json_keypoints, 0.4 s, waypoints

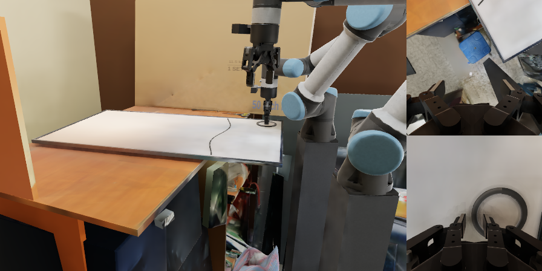R 219 -300 60, 0 0 -100, -20 -98 0, 27. L 333 230 307, 3 0 -100, -68 -73 -2, 85. Camera 453 1097 430, 5 -95 -31, -100 -5 0
{"right": {"points": [219.7, -300.8, 180.4, 224.2, -277.1, 60.5, 214.8, -323.3, 60.3]}, "left": {"points": [329.8, 229.2, 427.2, 297.7, 191.3, 306.1, 369.0, 268.2, 308.5]}}

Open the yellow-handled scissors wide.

{"right": {"points": [290.1, -448.2, 209.1, 263.6, -423.5, 92.4, 253.1, -469.3, 94.5]}, "left": {"points": [329.8, 229.2, 427.2, 297.6, 191.3, 306.0, 369.0, 268.2, 308.4]}}
